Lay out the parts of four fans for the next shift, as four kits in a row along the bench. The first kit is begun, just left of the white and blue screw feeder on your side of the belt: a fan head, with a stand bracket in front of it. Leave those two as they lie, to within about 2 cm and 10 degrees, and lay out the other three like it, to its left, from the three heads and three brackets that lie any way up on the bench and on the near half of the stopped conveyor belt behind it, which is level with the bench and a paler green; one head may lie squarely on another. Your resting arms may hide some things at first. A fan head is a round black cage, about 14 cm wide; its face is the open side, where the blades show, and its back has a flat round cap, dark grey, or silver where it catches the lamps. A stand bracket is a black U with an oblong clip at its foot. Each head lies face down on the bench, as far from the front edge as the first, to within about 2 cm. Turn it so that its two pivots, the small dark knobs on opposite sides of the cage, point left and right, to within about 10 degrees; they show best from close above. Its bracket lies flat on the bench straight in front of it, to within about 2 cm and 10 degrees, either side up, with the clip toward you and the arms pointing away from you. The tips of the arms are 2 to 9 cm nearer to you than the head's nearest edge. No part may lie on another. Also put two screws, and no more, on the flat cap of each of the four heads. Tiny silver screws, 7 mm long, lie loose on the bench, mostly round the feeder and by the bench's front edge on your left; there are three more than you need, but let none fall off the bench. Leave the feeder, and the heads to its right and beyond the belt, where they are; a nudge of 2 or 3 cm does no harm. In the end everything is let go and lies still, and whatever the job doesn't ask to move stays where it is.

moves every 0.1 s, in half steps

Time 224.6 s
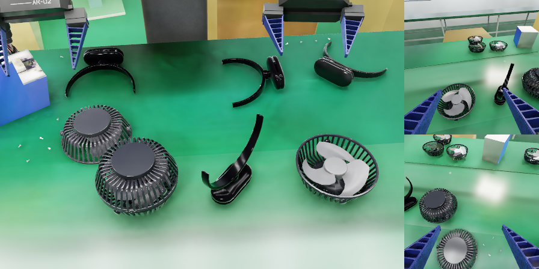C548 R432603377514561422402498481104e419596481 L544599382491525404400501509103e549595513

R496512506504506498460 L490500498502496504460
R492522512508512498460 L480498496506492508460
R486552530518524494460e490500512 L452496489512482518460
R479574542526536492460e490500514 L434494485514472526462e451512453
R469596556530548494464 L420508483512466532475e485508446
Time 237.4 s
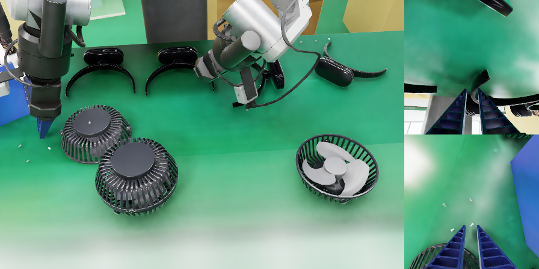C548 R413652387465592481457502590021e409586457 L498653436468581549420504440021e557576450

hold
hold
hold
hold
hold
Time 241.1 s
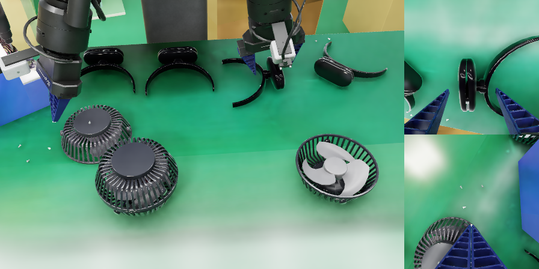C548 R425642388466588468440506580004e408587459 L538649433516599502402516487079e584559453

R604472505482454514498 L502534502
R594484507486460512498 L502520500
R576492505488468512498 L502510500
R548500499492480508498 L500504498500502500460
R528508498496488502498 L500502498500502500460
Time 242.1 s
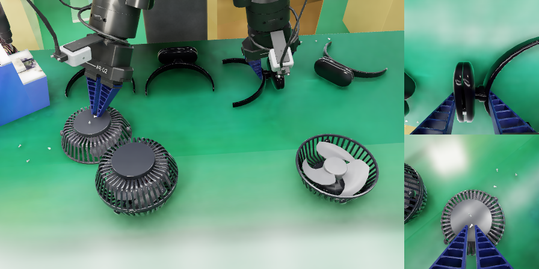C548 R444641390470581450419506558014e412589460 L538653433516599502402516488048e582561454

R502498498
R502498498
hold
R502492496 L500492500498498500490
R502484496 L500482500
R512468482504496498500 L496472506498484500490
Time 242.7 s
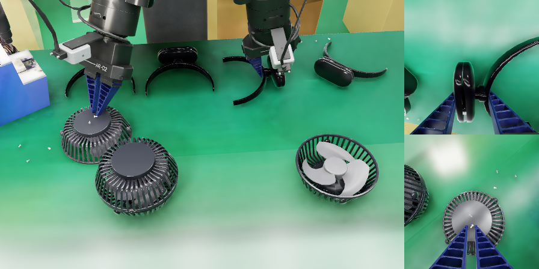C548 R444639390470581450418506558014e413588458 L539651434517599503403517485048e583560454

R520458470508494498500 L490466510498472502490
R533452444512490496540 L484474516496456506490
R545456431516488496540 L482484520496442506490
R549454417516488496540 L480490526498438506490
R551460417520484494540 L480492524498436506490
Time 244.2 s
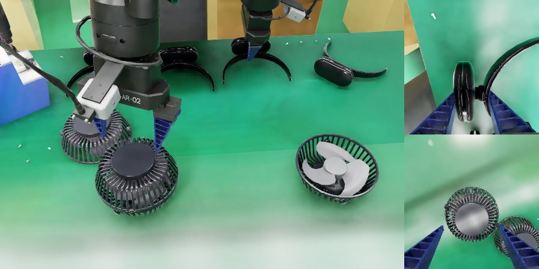C548 R470620353491596473406501534094e443550424 L526651453499599517507517402048e587571471

Re494488494 L500516498
R492494492 L500510498
L500504500500500500523
L500502500500500500523
L500500502500500500516e504492494
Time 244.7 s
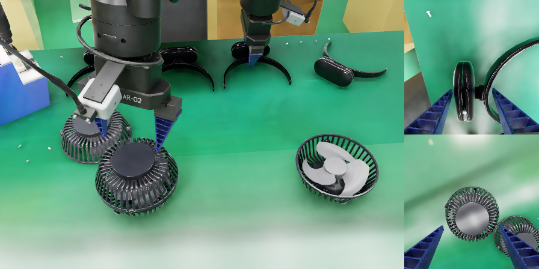C548 R469620353490596473406500534094e443549424 L526653452499599517509517402068e586572471

Le504492494
hold
hold
hold
hold
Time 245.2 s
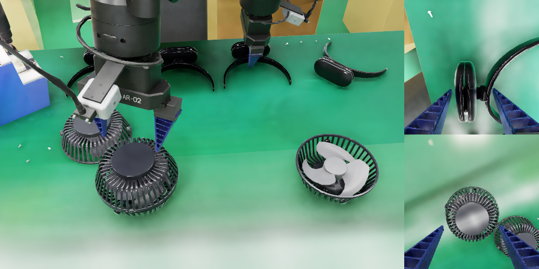C548 R469620353490596473406500534094e443548424 L526653453499599517508517402070e587571470

hold
R500508502502498500500 L500490498
R500516502502496500500 L500482498
R502534506502494500500 L504462494498502502500
R502548508502492498500 L506442490
R500548508504494500500 L526438482492512502500
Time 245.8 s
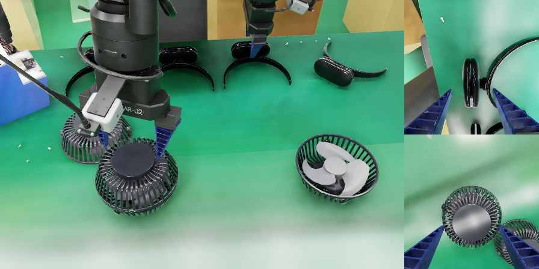C548 R469627353492596473405500530094e443550424 L528644453499599517505517402070e590566470

R500542506e518498504 L546440475488524504500
R504524504 L572452467484534504510
R498514504 L591464459480544504510
R502504502500498500461 L603476461480546502505
R502504502500498500461 L603484459478546500500
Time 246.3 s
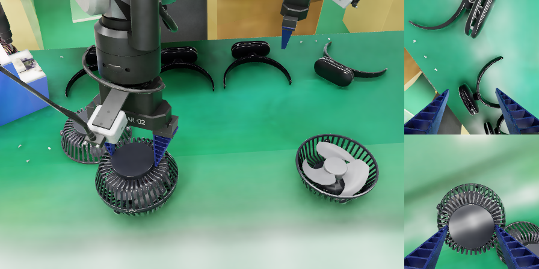C548 R469631353492596474404500529077e445550425 L549634444499600501467501406079e603545478

R500502502500500500475 L605498461478546498500
R500502502500500500483 L609510461480544496500
R500502502502498500483 L600514465482538494500
R498502502502498500483 L588514467484534492500
L562512481490524494500
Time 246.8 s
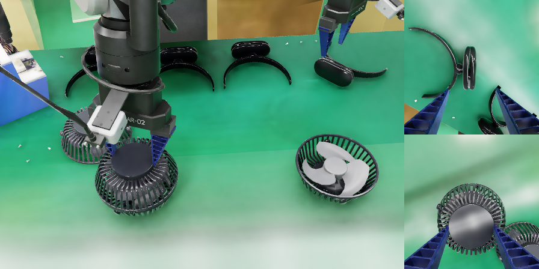C548 R469631353492596474404500529073e446550425 L573636435500599484433488427079e607528487

L540510495496512496500
L518506500
L508504502
L504504504
L502504504
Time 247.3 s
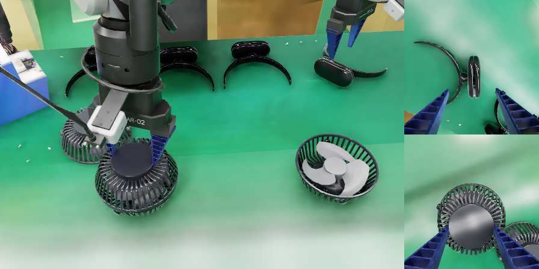C548 R469631353492596474404500529073e445550425 L576637434500599483430488429079e607527487

L502504504
L502502504
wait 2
R502494504 L498508502502500502500
R502486508500498500490 L496514500502502504500
R514478526500482500490 L496530498502502506500
R527472540498470500490 L494542496502500508500
R547482569498454498490 L496550500502498506500
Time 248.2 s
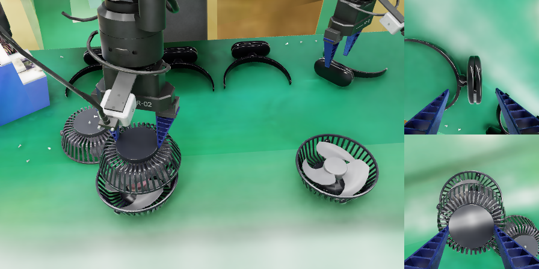C548 R472628362495597475401499514073e436557426 L575644434496599485430486430079e607533487

R555490589500440496490 L500552500502500504500
R559498603500436496490e442536519 L500544502
R557500603496436498490e450526517 L502532500
R547516587494446500490 L500518498
R539530571494458498490 L500510500
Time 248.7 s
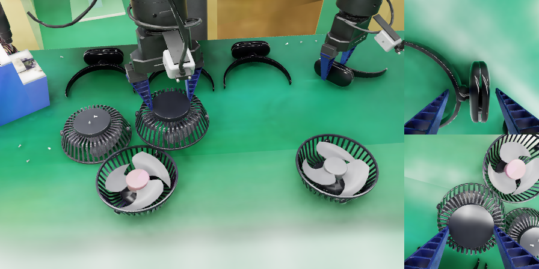C548 R484631387509597476407500463073e424567431 L575653434494599486430486430079e606540486

R523546538496474498490 L500504498500500500460
R516556518498486498490 L500502498500500500460
R508546504 L500500498500500500469
R506536502 L500500500500500500486
R506518496 L500500500500500500486
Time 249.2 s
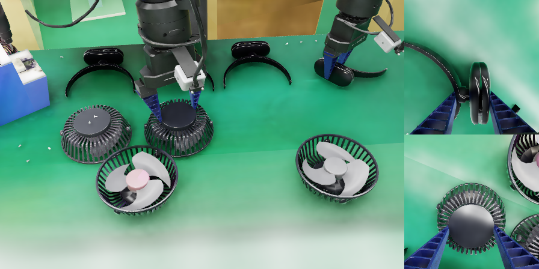C548 R486643391511597477411500455073e423571435 L575653434494599486430486430049e606541486

R508508498 L500500500500500500486
R508500496498500498522
R506500496498500498522
R506500498498500498516
R506500502
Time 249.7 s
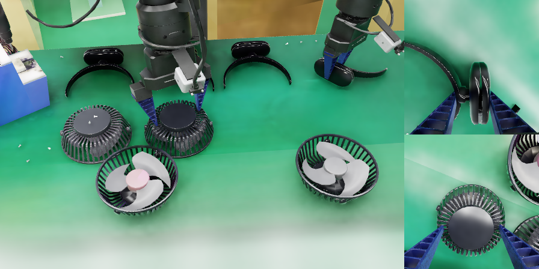C548 R486644391512596476411500455093e424572435 L575653434494599486430486430049e606541486

R506500502
R506500502
R506500500
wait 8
R504490500 L500490500
R504480500 L500482502500502500490
R494460480 L498474504500516498490
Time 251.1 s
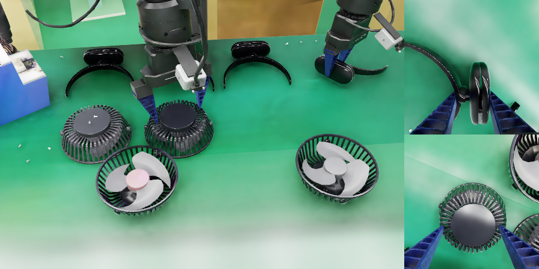C548 R486643392512597477411500455094e424572435 L575652435494599486430486430049e606539486

R487446458496504498500 L496468506500528496490
R473448426494510498465 L494476510502544494490
R463454408496514498465 L494486518504558494490
R453468387496516498478 L494494522504562494490
R452482381496516498500 L496498520504564494490
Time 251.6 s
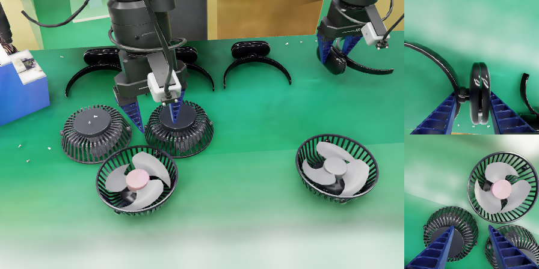C548 R477633371510596474407500463059e424563429 L574647439494600492404492473049e606535485

R453496393496516500500 L494498520504566496490
R463502406496514498500 L492498520504564498490
R475502436496510498500 L492498524504564498490
R483498458498508500500 L494498522504566500490
R498496478 L494498522504566500490
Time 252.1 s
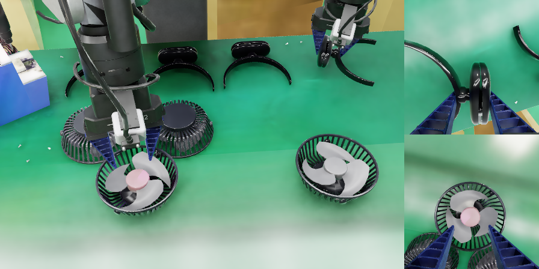C548 R468635354508596472404499472059e431556425 L573647445493600500407494535048e606535484

R504490488 L496498520504564500490e500508504
R506492494 L494498522504566502490e500508504
R508492496 L490496514502564504490
R508492496 L492496514502564504490
R506494496 L494498522504564506490
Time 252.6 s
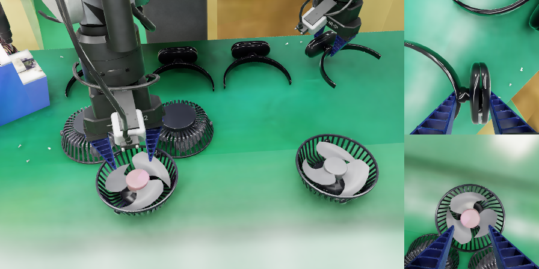C548 R469634353508596472404500472059e432555425 L572647451493599508445490583048e606536483

R502496496 L496500522504564506490
R502496498 L496502520502562506490
L494510516502552506490
L496518514502540506490
L498524508502522504490
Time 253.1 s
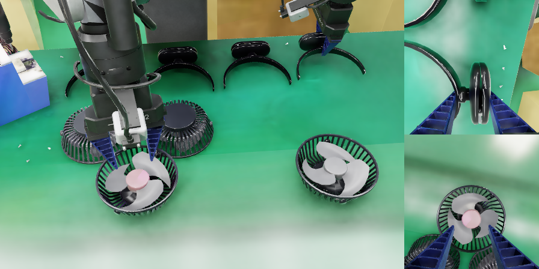C548 R469634353508595471404500472059e432555425 L571650455492599513490486599048e606537483

L500526504500508500490
L500518500
L498510502
L500504500500500500523
L500502502500500500523
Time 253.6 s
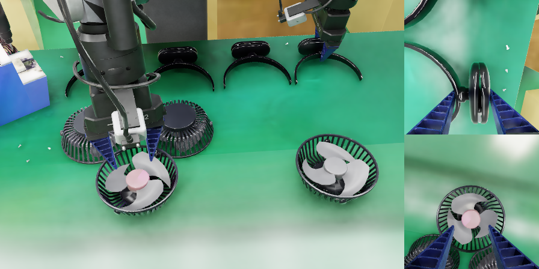C548 R469633353508595471404500472059e432555425 L571653456493599513492486599054e605539483

L500502502500500500516
hold
hold
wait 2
R500510500500504500500 L500494500
R500518502500506500500 L500486500
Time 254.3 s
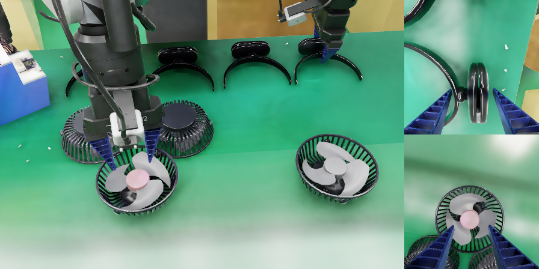C548 R468634353507595471403500474059e433555425 L571652456493599514492486599070e606538483

R504536504500508500500 L500468498
R504550504502510500500 L500454494
R502552506502508500500 L498448488
R500542502 L498448488
R502528502 L498462488
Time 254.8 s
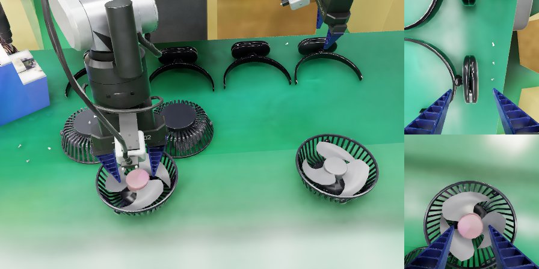C548 R469645353506596471402500480059e439557426 L571642457493599514492485599070e607531484

R502514502 L498474488
R502504498500500500460 L498486492
R504500500500500500460 L500492490
R506498500500500498470 L500496492
R502500500500500500481 L500496492
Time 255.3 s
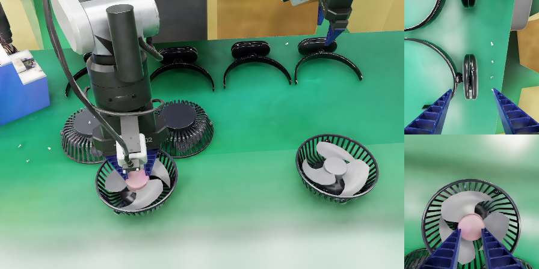C548 R469646354506596471402500480033e441557427 L571640457493599514492485599070e607529484

R500500500500500500481 L500496490
R504500498500498500481 L500496492
R502500498 L500496494
Re496500498 L500498496
hold
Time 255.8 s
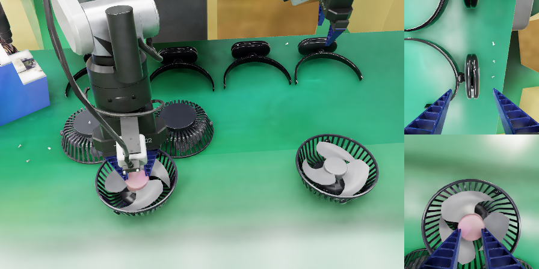C548 R469647353506596472402500480033e442556426 L571640456493599513492486599070e607528484

hold
hold
hold
hold
hold
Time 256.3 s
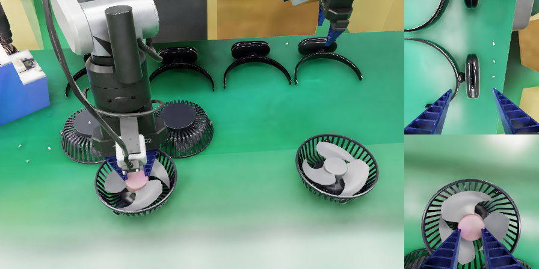C548 R469646353506596471402500480033e441556426 L571640456493599513492486599070e607528484

hold
R502490502 L498496494500494504524
R502480502500502498490 L496494490498488506524
R512464510504506488490 L498486476494474510512
R528452518508510480490 L494480470494462518500
